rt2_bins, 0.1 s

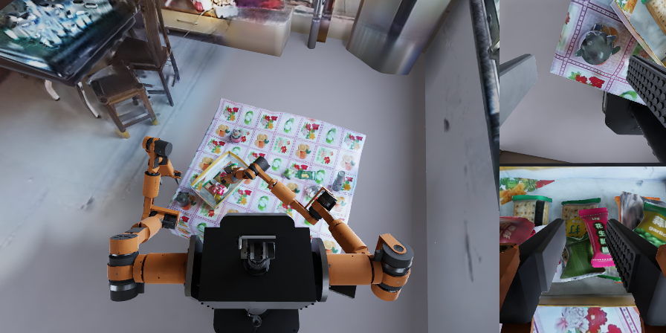R 549 161 89, 39 42 -82, 73 -68 0, 34. L 453 408 209, -2 1 -100, 1 -100 -1, 72. Camera -143 2 1418, 49 2 -87, 1 -100 -2

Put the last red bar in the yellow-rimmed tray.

0 128 128 128 128 128 128 136 128 128 128 128 128 128 2
